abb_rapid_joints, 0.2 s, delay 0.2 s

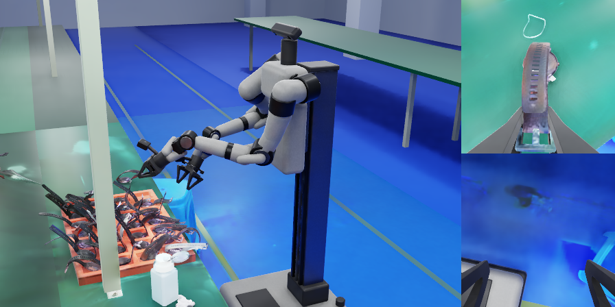R joints 42 49 17 -134 34 46 -4, 367 -287 -85, 56 13 -82, 21 -98 -2, 89. L joints 6 -17 -35 -92 -16 50 0, 572 -154 40, 68 -39 -62, -51 -86 -2, 20. Torso joints 607. Base. Camera 929 1780 834, -33 -88 -34, -94 35 0
T_ROB_R: MoveAbsJ [41.9,49.4,16.6,-133.7,34.3,45.7,-3.8], vmax, fine, tool0;
T_ROB_R: g_MoveTo 89.4;
T_ROB_L: MoveAbsJ [5.8,-17.3,-34.6,-92.4,-16.4,50.4,0.2], vmax, fine, tool0;
T_ROB_L: g_MoveTo 20.3;
Set_torso [607.2];
Set_base [0.0,0.0,0.0];

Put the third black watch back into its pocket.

T_ROB_L: MoveAbsJ [5.5,-15.7,-35.8,-103.1,-15.5,59.6,-0.3], vmax, fine, tool0;
T_ROB_L: g_MoveTo 0.0;
